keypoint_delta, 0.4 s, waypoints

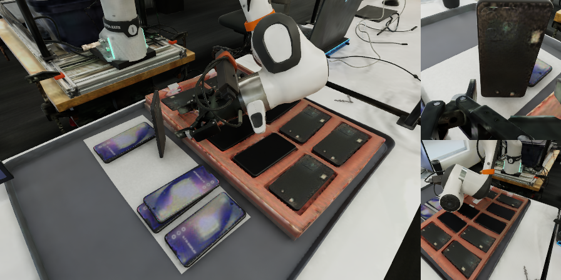R -74 375 449, -91 42 -2, -3 -2 100, 88. Camera 466, 1 69 72, 100 -2 0

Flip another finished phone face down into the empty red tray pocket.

R500507495491479495493483504
